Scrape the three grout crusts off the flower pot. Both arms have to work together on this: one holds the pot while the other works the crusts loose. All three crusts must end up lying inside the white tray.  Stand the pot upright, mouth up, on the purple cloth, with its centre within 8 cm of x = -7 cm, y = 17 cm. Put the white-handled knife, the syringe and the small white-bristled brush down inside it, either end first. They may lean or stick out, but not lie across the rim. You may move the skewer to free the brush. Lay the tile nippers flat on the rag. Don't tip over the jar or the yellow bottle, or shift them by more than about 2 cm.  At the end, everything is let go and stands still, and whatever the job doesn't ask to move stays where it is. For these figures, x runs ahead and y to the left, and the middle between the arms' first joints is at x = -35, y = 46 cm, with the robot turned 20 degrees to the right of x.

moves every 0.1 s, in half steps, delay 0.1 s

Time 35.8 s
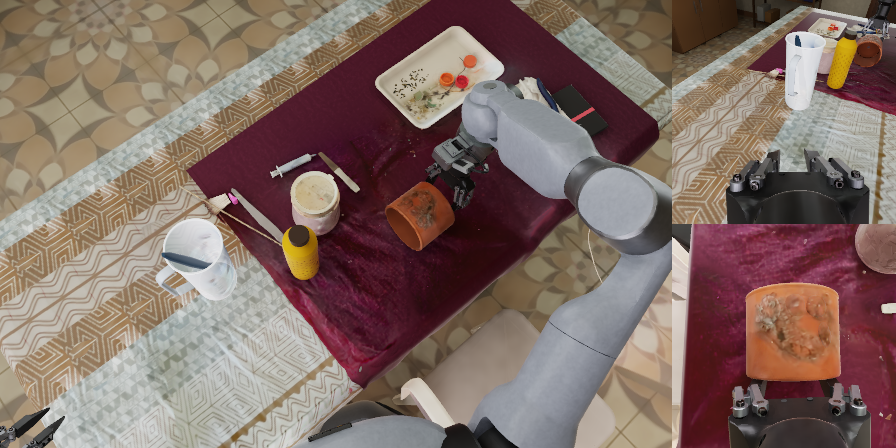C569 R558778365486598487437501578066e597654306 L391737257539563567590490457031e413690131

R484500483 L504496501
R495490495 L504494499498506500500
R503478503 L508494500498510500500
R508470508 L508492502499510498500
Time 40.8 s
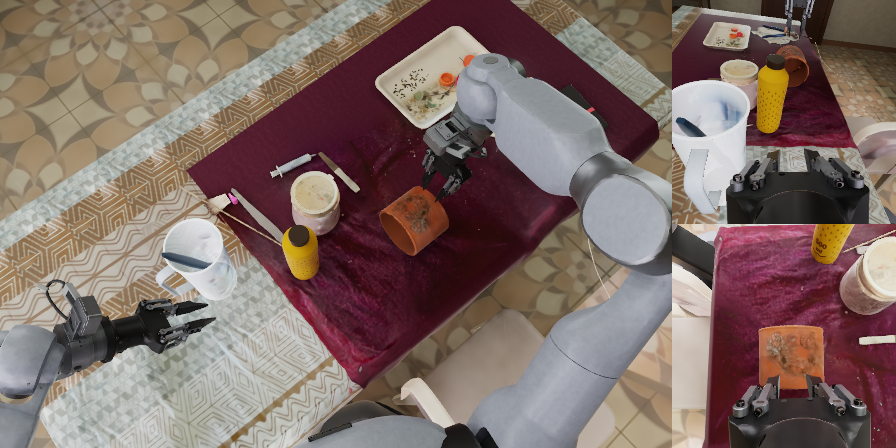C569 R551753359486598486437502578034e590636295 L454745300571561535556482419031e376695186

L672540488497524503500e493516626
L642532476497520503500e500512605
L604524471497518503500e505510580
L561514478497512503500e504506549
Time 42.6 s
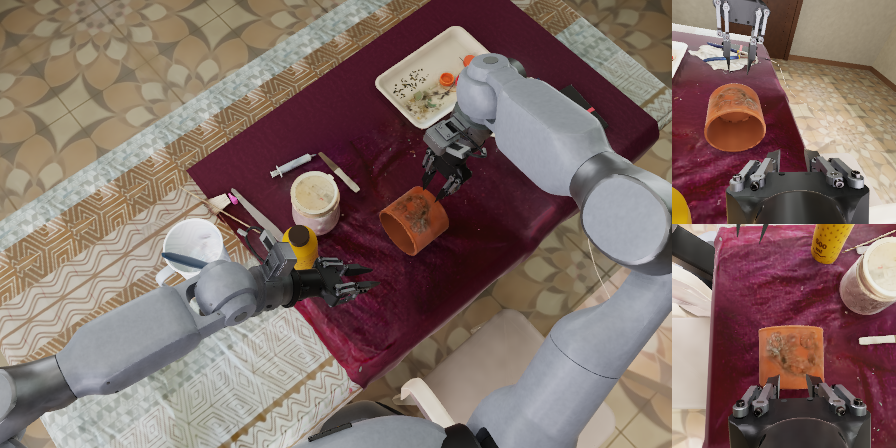C569 R551753359486598486437502578034e590636295 L526753320580554526545473415031e389691253

L570558573499478514500e602448602
L548558564500480516500e594452577
L528546551500484515500e577462555
L512530534501488511500e548476531
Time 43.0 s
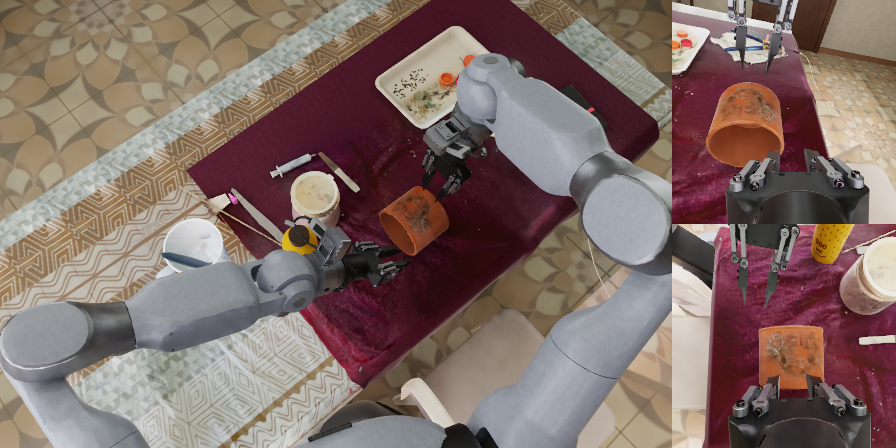C569 R551753359486598486437502578034e590636295 L540764333571561536559476423031e408683273

L502510517501494504500e520490511
L499500506
L499498506
L499498506
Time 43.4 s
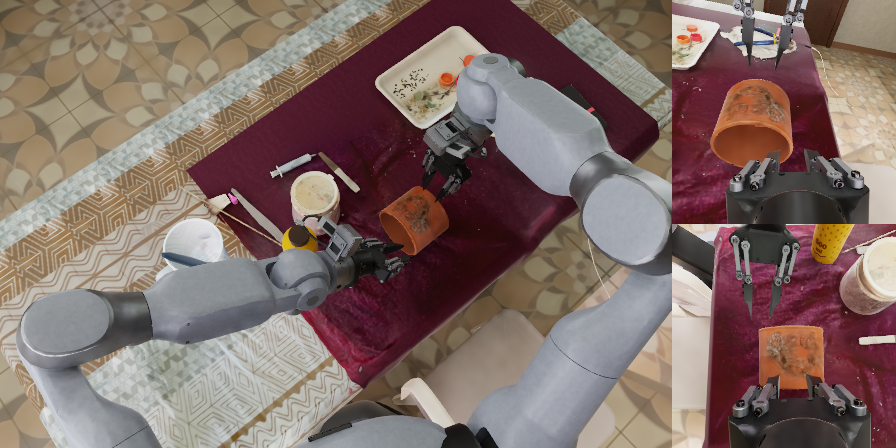C569 R551753359486598486437502578034e590636295 L541767336567563538563478425031e413680276

L499498504
hold
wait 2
R499498496500510500500 L507508504
R498498493501518502500 L515516508
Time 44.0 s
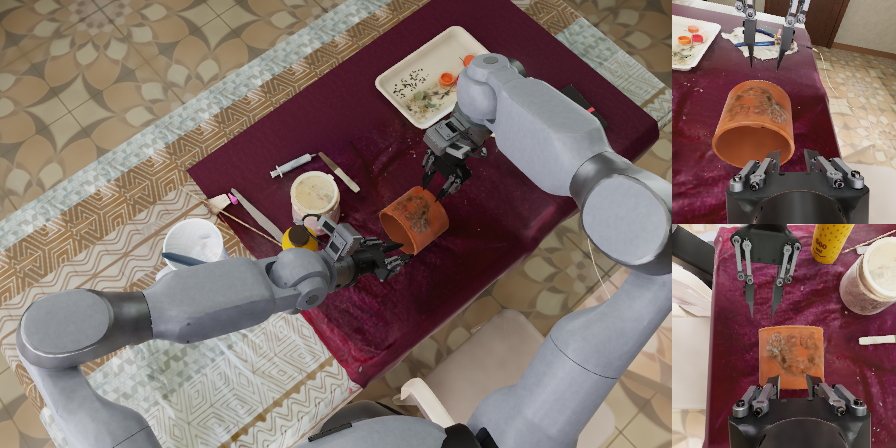C569 R551752359485598487438502579034e590636295 L541767336567563539563478425031e413680276

R498500491501522504500 L520524511
R501502490499518504500 L516520510
R501500490500518502500 L514520510e506536508
R498500491500520502500 L516522510e506542508
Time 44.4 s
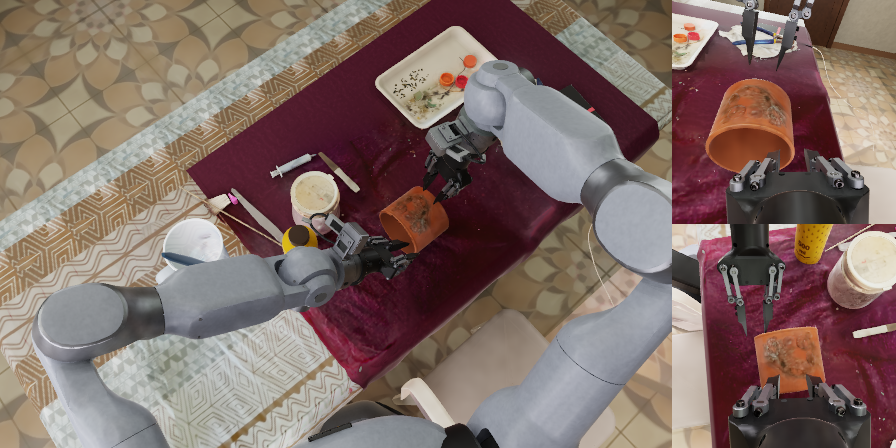C569 R550752358481598490450500586034e593635292 L544770338567563538563479425031e417683279

R499500489499522504500 L520522509
R500502492499518504500 L518516509
R499500489499522504500 L518516511
R497500487499530504500e510486476 L518518511e511538507
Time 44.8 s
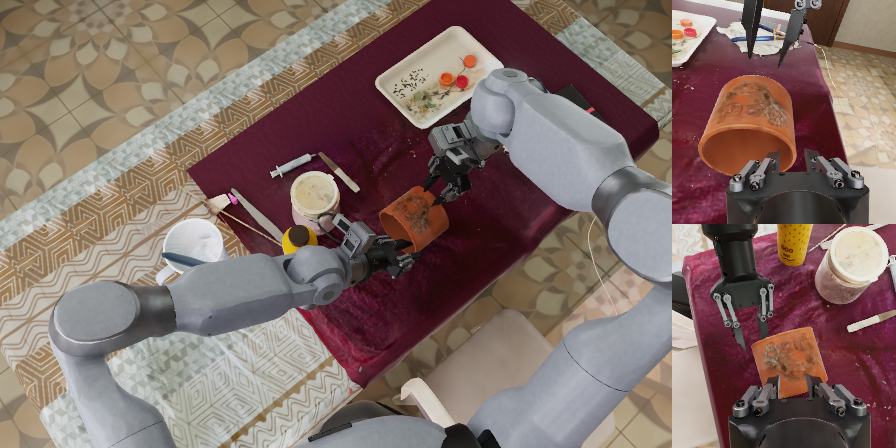C569 R550752357478597493463499593034e595634290 L548774340567563538563478425031e419689280

R499500487500522502500 L515514508e503538503
R501502486500524502500 L509508504
R497500487501534504500 L509504504
R498502483500538506500 L506504501502500500469
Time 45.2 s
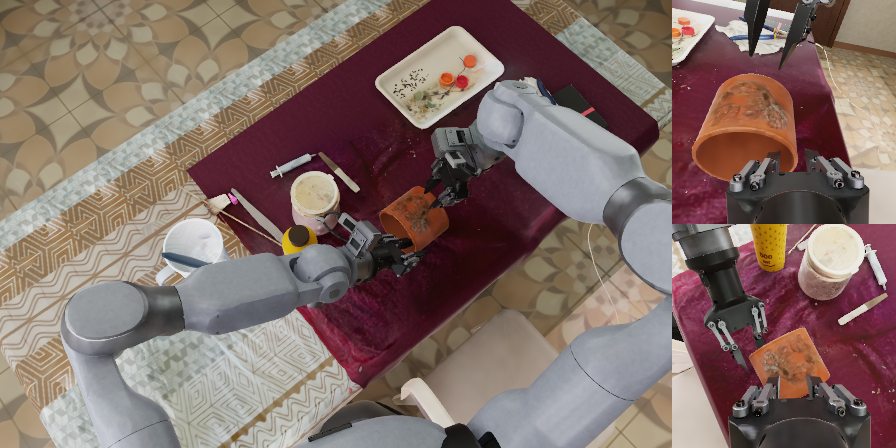C569 R549752355474597498483497599034e597632285 L550777341567563539563478425031e420693281

R497504481500538506500 L504504501502500500469
R497506479499538506500 L502502500500500498479e495516497
R495506478499538506500 L502502499500500498493e495518497
R497508481499538506500 L500500498498500500493
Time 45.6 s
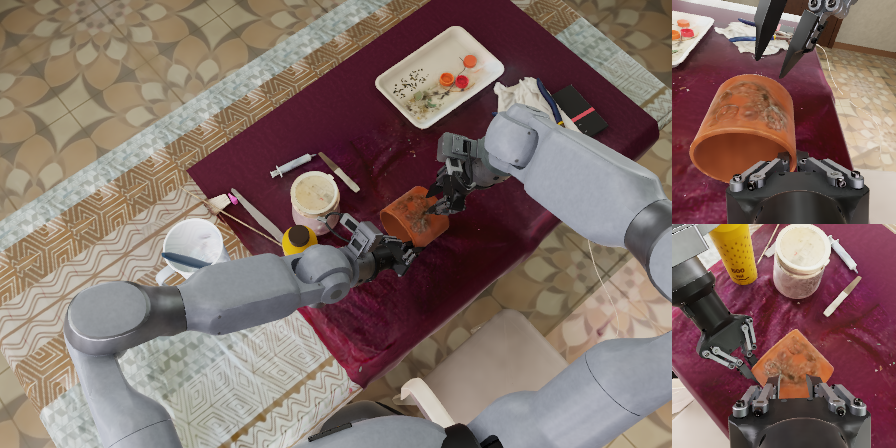C569 R548752353470595507512496599034e602631279 L551777342568562539563479425008e420695282

R497508481500538506500 L500502498498500500493
R498506485499520504500
R496508483499518504500
R499508489499526504500
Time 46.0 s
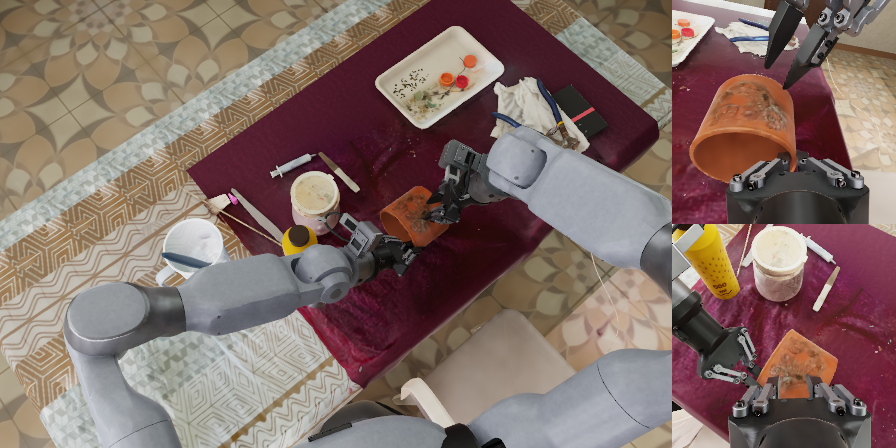C569 R548753351469594514534497594034e606631274 L551777342568562539563479425008e420695281

R498508483499522504500e489484485
R497506487499520504500e480478489
R501508488500520502500
R501510488500520502500
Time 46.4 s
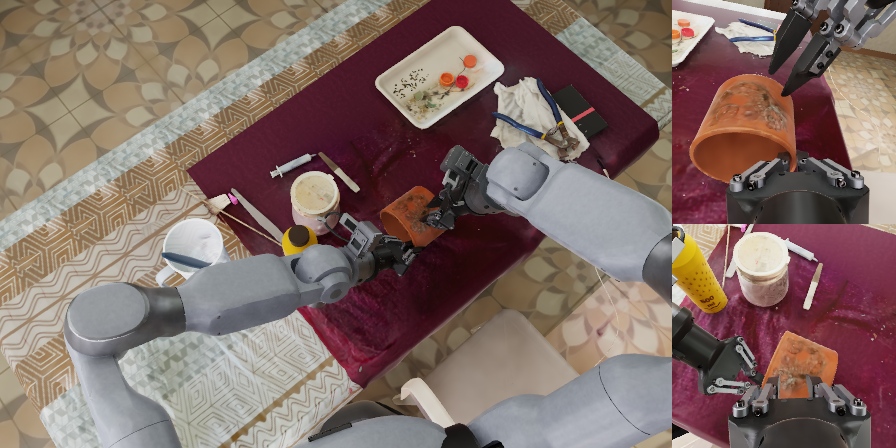C569 R547754349469593520549498587034e605628272 L551777342568562539563478425008e420696281

R499508487500516502500
R497508487499516504500e479482493
R497508489499520504500e473478493
R503508488498520501500 Le497510497
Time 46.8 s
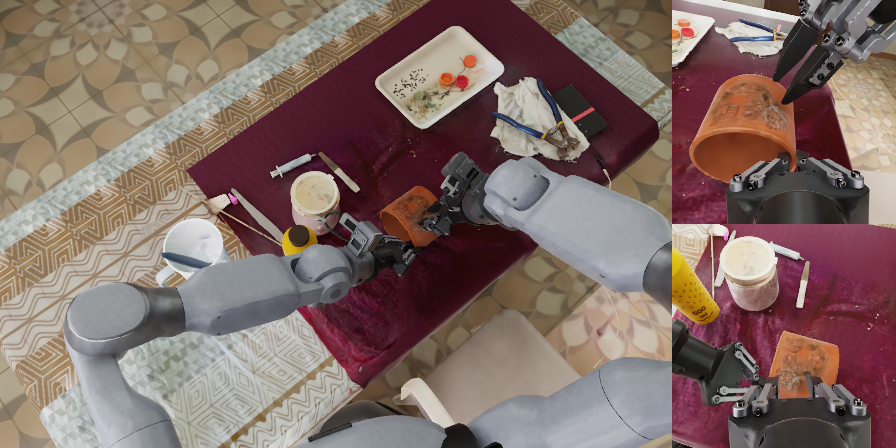C569 R547755348470592524561499579034e604627270 L551777342568562539563478425008e420696281

R499508487498516501500 Le497510497
R499506489500518502500
R497508489500520502500
R497508489500520502500e485488494
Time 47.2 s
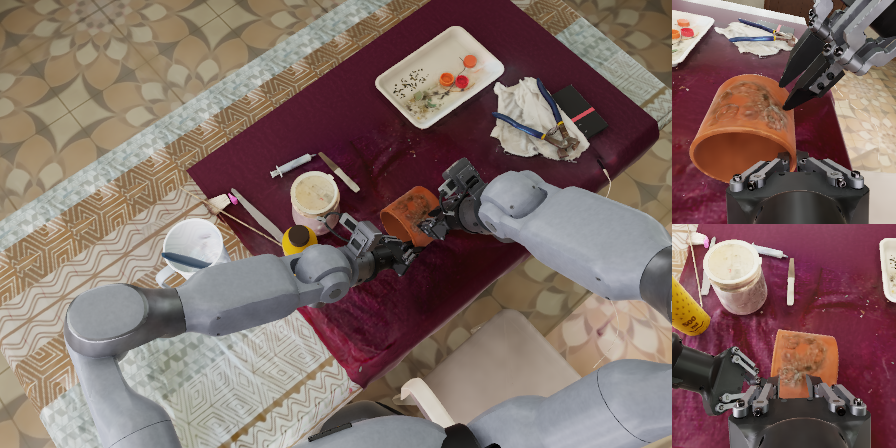C569 R547756346472592528572501570034e603625269 L551777342568562539563478425008e419697281

R497506489500516502500e484488496
R501506490500508502500
R500504494
hold
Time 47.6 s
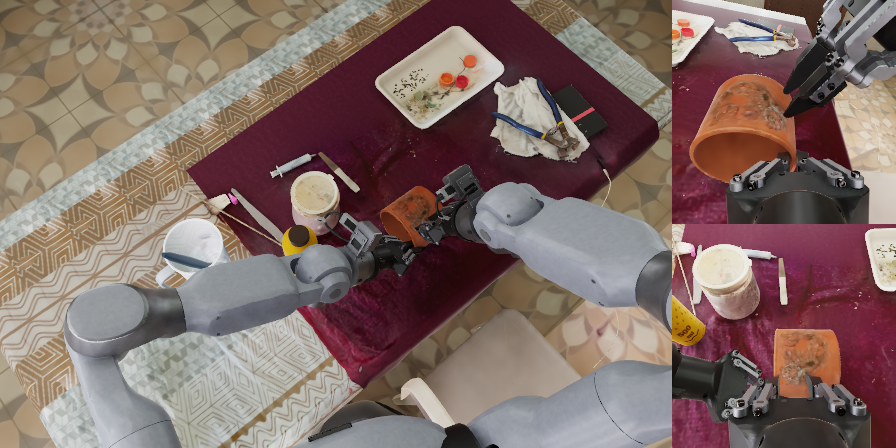C569 R546757345473591531578502563034e601624268 L551777342568562539563478425008e419697281

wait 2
R498504500
R498508501
R498510501
R497508503
R497508503
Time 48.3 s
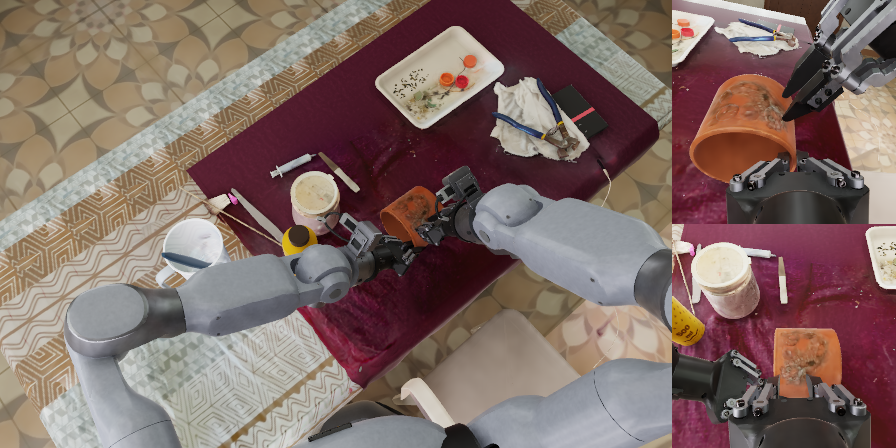C569 R546759345473591531578502562034e601625269 L551777342568562539563478425008e419697281

R497510503
R497510503500502498500
R497508503
R496506501
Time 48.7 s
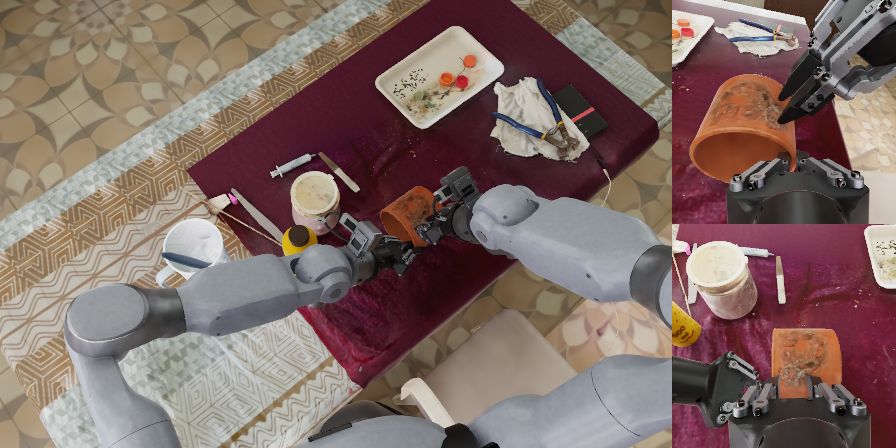C569 R546760346474591531579501562034e601625271 L551777342568562539563478425008e419697281

R498506500
R498504501
R498504501
R498504501
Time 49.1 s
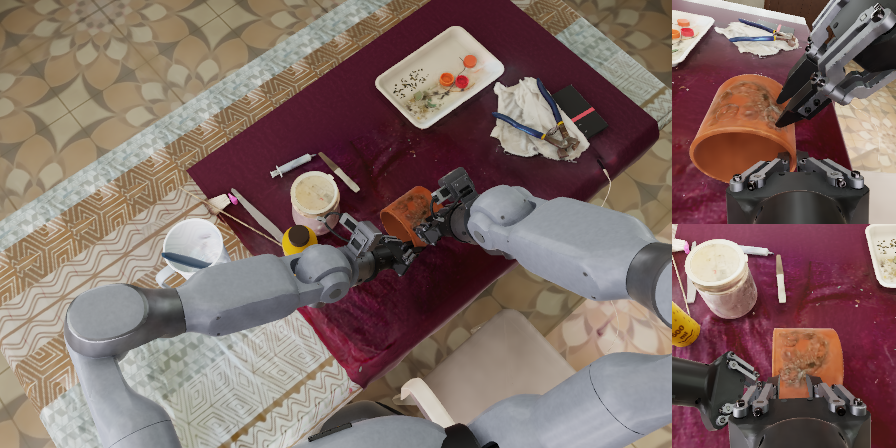C569 R546761346474591531579501562034e600625272 L551777342568562539563478425008e419697281

R498506501
R497506503
R498504501
R498504501
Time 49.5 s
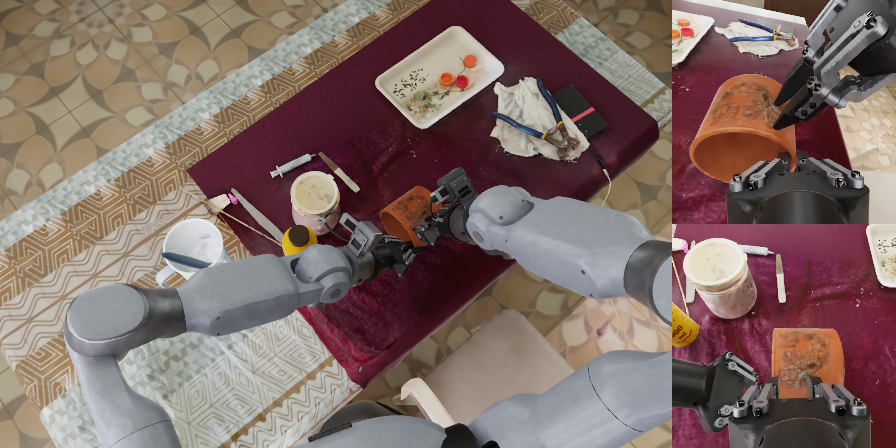C569 R546762346474591531579501562034e600626273 L551777342568562539563478425008e419697281

R500500500
hold
R500498498
hold
R500500500
R498502500
R500502500500500500494
R500502500500500500494
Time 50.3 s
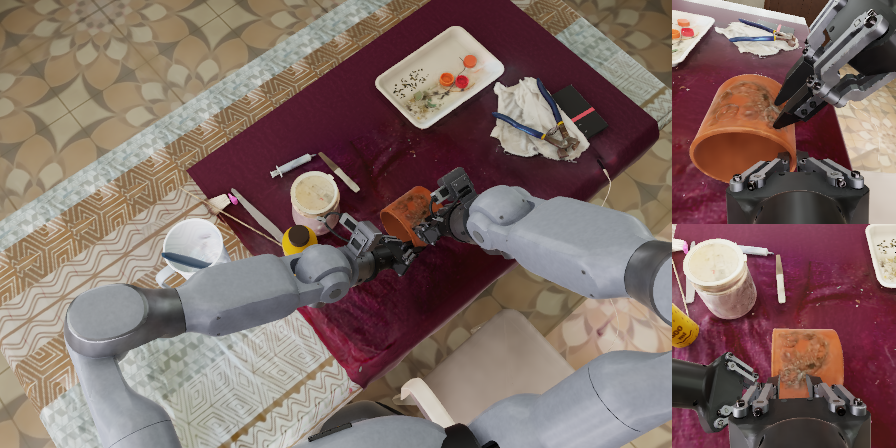C569 R546762347474591531579501562033e600626273 L551777342568562539563478425008e419697281

R500502500500500500488
R500502500500500500488
R500500500500500500488
R500500500500500500488
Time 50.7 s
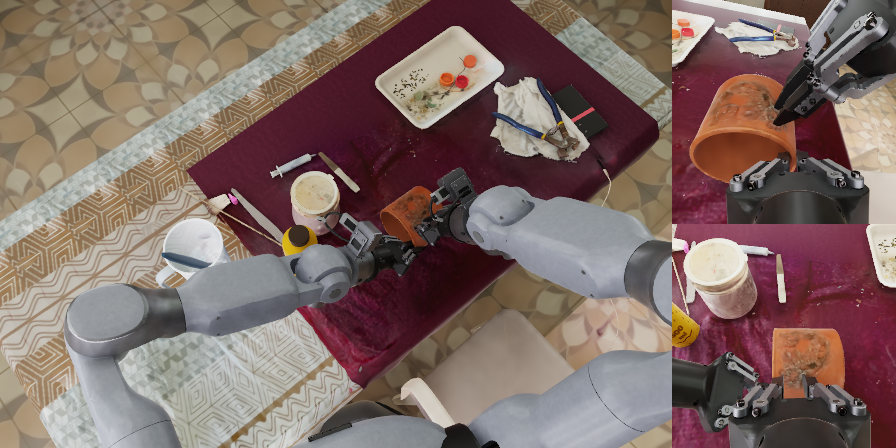C569 R545762346474591531579501562023e600626273 L551777342568562539563478425008e419697281

R500500500500500500494
R500500500500500500494
R502494499500500500494
R503490497500500500504
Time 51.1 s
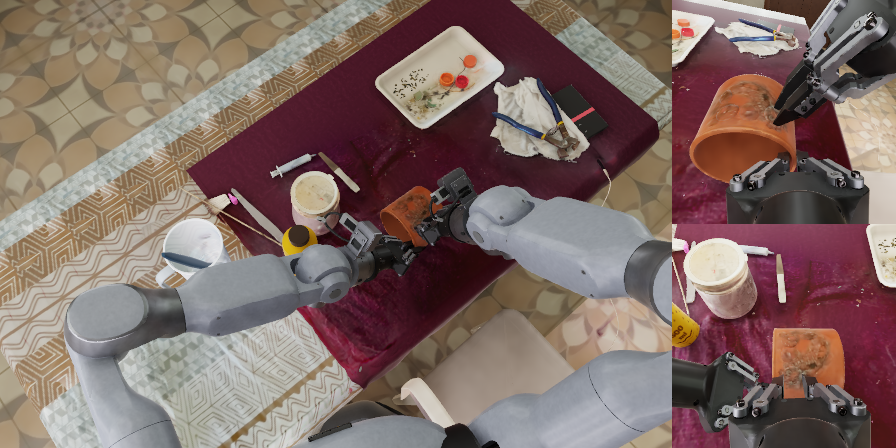C569 R546762346474591531579501562023e600626273 L551777342568562539563478425008e419697281

R506472493
R508456492
R503468495
R500488498
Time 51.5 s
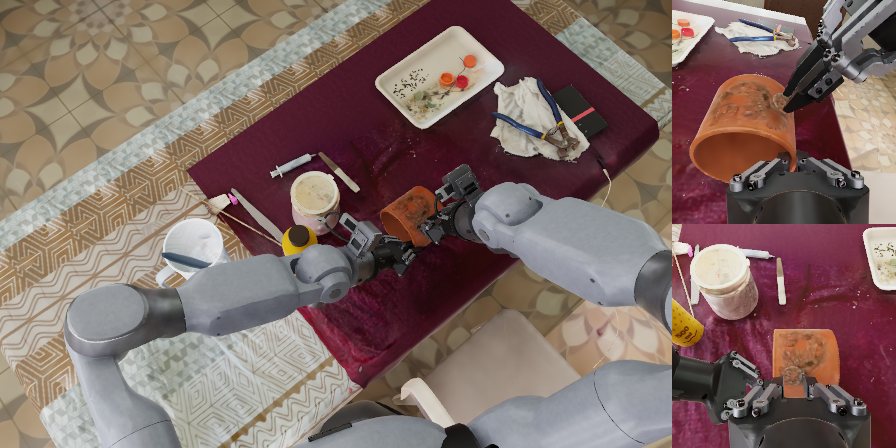C569 R547757345474591531579501562023e601624268 L551777342568562539563478425008e419697281

hold
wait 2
R499498506500498498500e497500503
R500496525503496497500e493500513
R499492553508490494500e487504526
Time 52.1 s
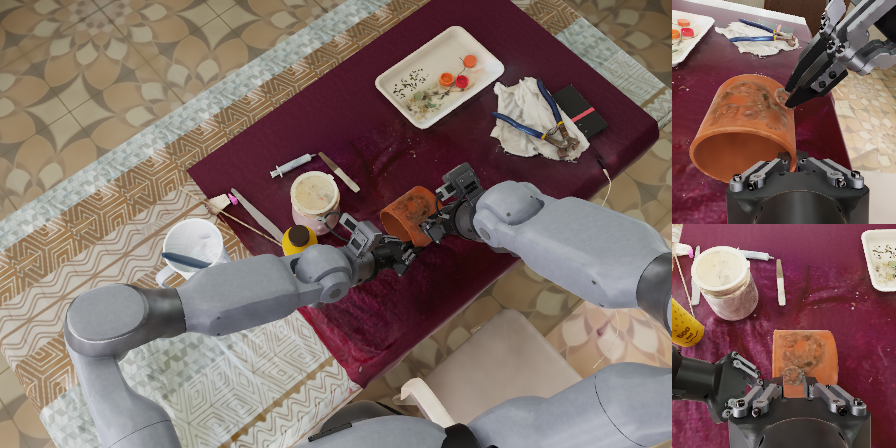C569 R547756346475591531578500562023e600624268 L551777342568562539563478425008e419697281

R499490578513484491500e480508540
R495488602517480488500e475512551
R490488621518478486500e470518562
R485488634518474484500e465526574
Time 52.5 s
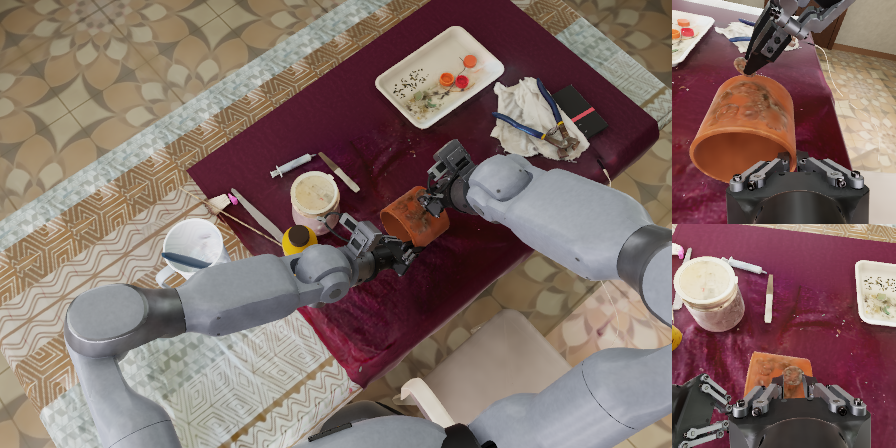C569 R547754362477590537570489571023e596625276 L551777342568562539563478425008e419697281

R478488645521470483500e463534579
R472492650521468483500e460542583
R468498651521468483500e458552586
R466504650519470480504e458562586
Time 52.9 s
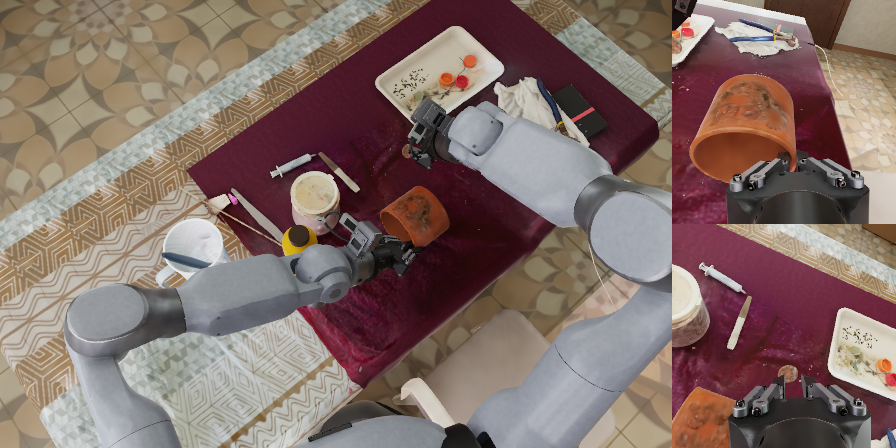C569 R542753390480587544550470582020e589633292 L551777342568562539563478425008e419697281

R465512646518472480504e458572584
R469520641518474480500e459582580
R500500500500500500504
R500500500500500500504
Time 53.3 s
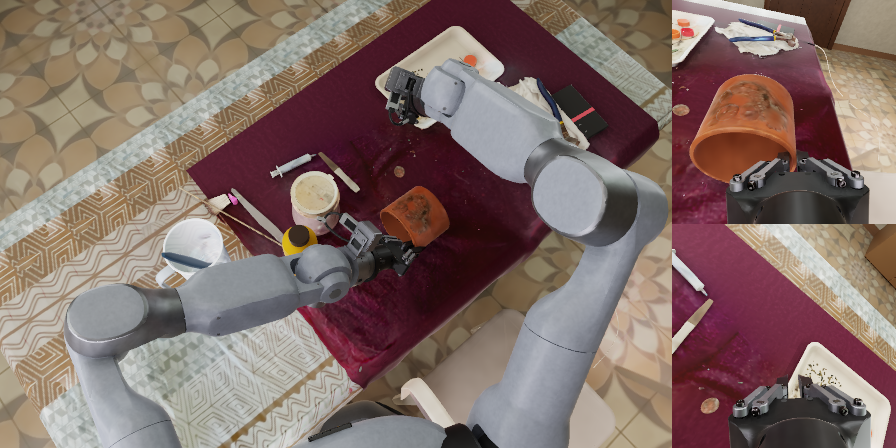C569 R538755414483585550530457585013e581645306 L551777342568562539563478425008e419697281

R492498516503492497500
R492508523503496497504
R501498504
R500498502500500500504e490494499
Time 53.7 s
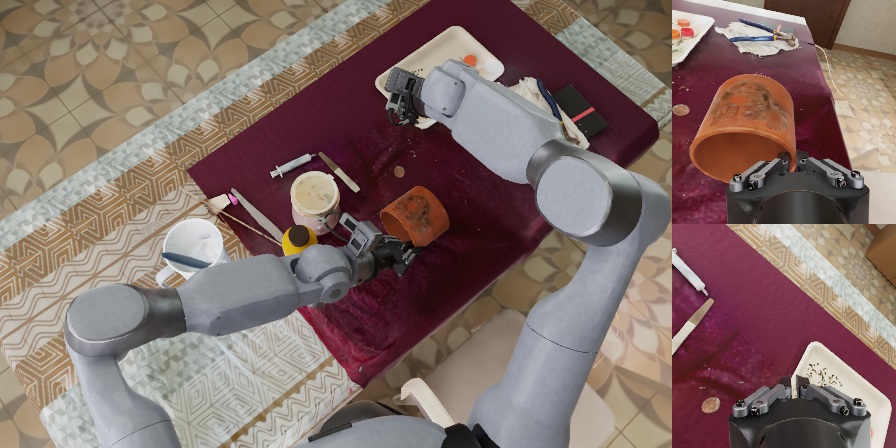C569 R537755415483585550529456585006e582645306 L551777342568562539563478425008e419697281

R498500501500500500504e490494499
hold
R502498500500500500504
hold
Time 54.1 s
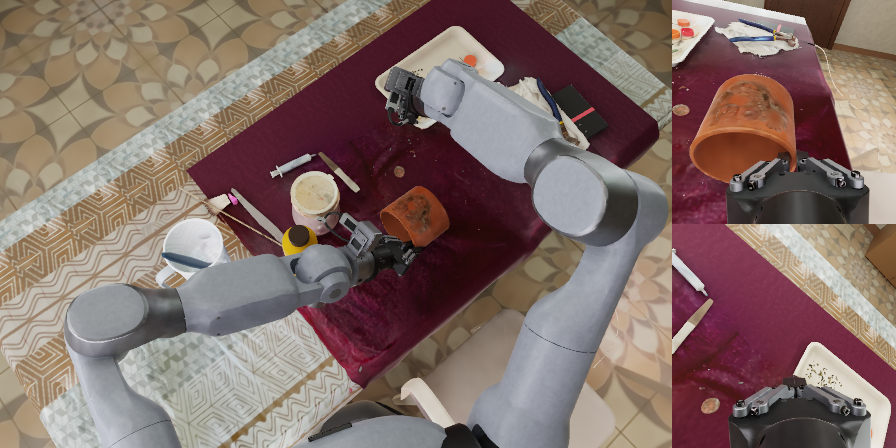C569 R537755415483585550529456585000e581645306 L551777342568562539563478425008e419697281

R500500500500500500504
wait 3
R500510492497510503538
R502518484494520507538
R501522480492520506530
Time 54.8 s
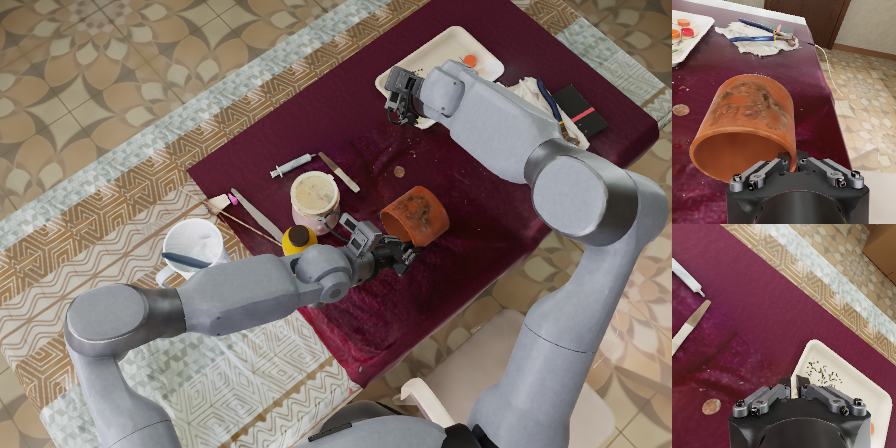C569 R538756415484585550534457584017e581645306 L551777342568562539563478425008e419697281

R501524480490520506511
R499524479490522508500
R499522479492520506500
R501522480492520506500e481492501
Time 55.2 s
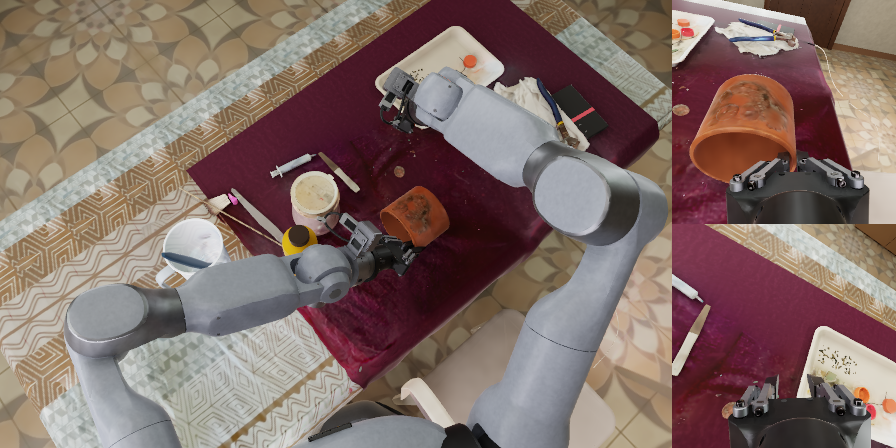C569 R538760411488587547549464580037e582646307 L551777342568562539563478425008e419697281

R502524478492522508500e473490501
R507520481493522504500
R507520481493522504500
R501522480492522506500
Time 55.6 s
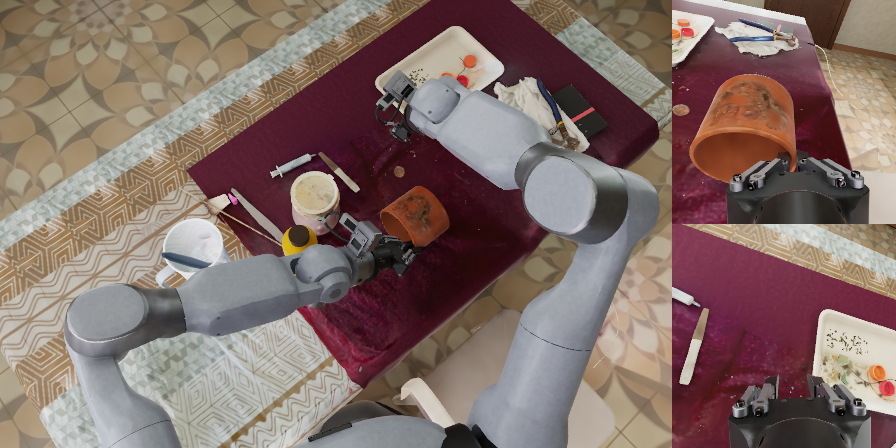C569 R539764407491589544563471572037e579645307 L551777342568562539563478425008e419697281

R500524477490520506500e475494502
R502524478490520506500e467490502
R507522481492522506500
R508520484492522506500
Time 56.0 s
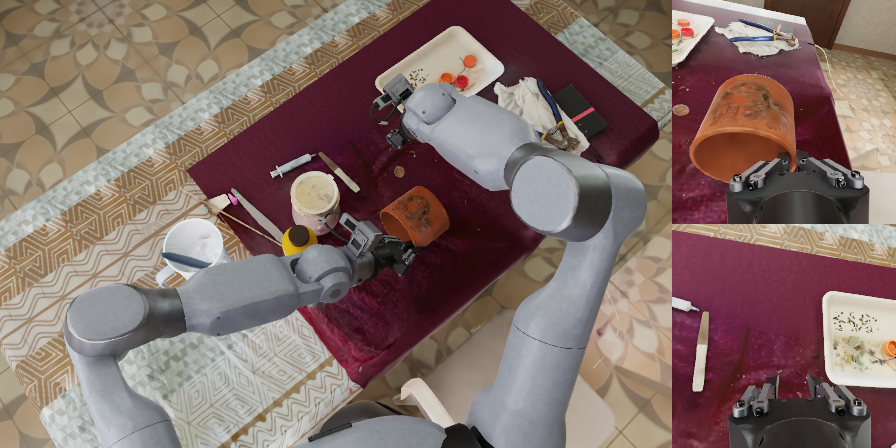C569 R539768403493591540575479563037e575645308 L551777342568562539563478425008e419697281

R505524479492520506500e479498503
R501524480492522506500e470496503
R507522481493520504500
R506520483493518504500
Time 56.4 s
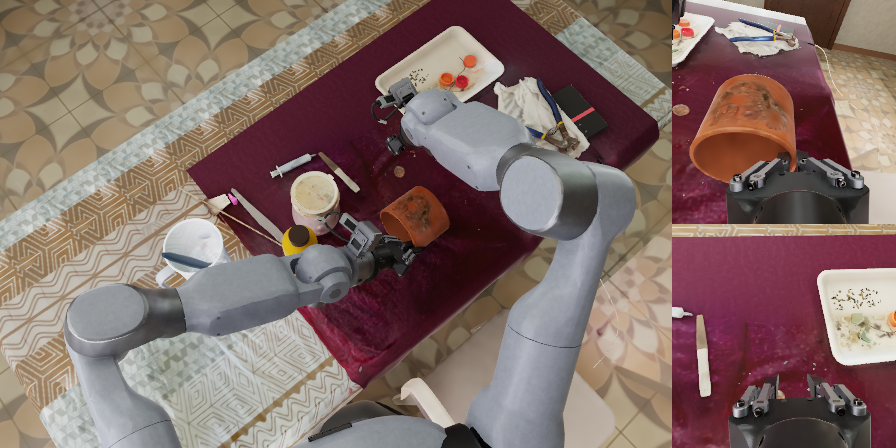C569 R539772399494593536585486551037e572644308 L551777342568562539563478425008e419697281

R505520481493518504500e487502503
R502520482493518504500e487502503
R503516486493514502500
R505516487493512504500
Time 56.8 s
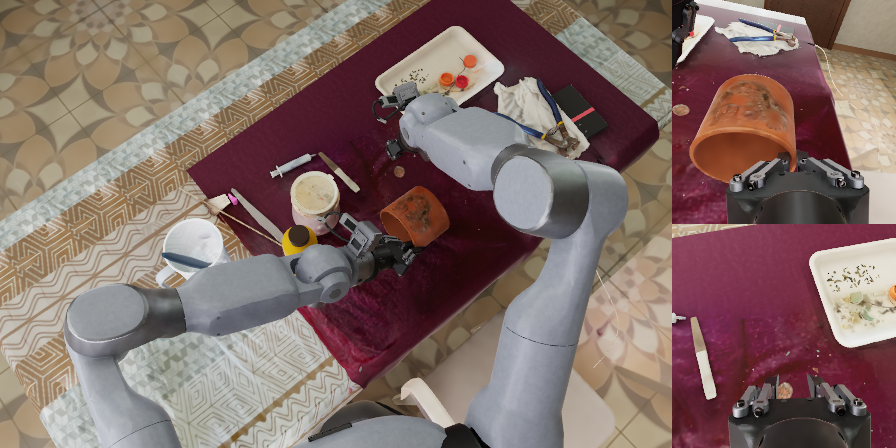C569 R540776396495595532591491540037e571645309 L551777342568562539563478425008e419697281

R503512488495512505500
R503512488497512503500
R499512489497510503500
R499512489495510503500e521514505
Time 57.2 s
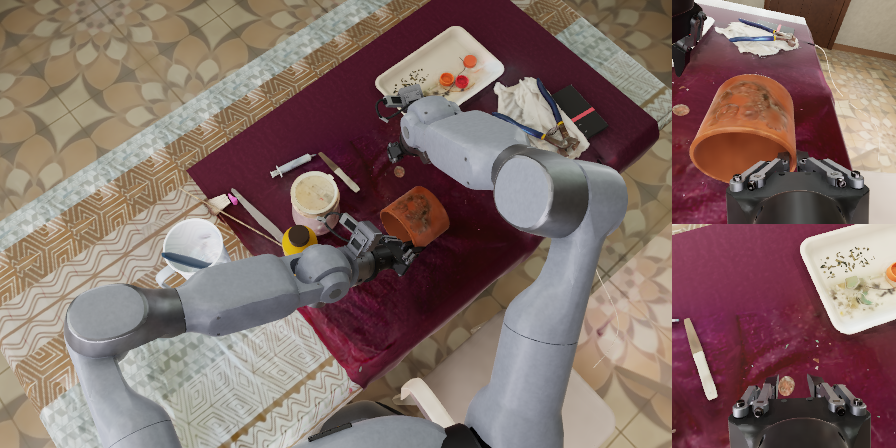C569 R540778394495595530595495532037e571646310 L551777342568562539563478425008e419697281

R501512490495508503500e528516505
R496508493497506503500
R498506493498506501500
R498508491497506503500
